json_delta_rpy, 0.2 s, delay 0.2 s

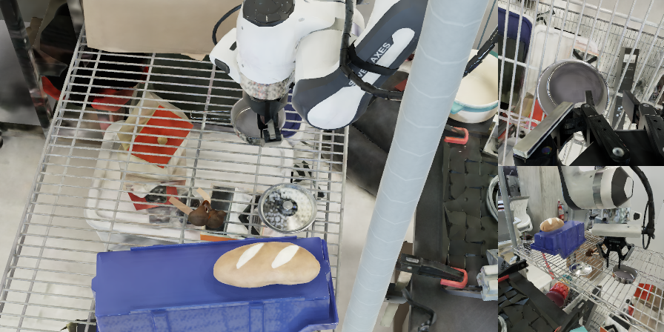R 603 -72 50, 2 -13 -99, -35 93 -13, 41. Camera 478 701 1130, 11 -54 -84, -98 -20 0

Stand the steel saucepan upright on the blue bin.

{"arm": {"position": {"x": 0.0, "y": 0.2, "z": -1.2}, "rotation": {"roll": -0.1, "pitch": -0.2, "yaw": 0.1}, "grip": 0.45}}
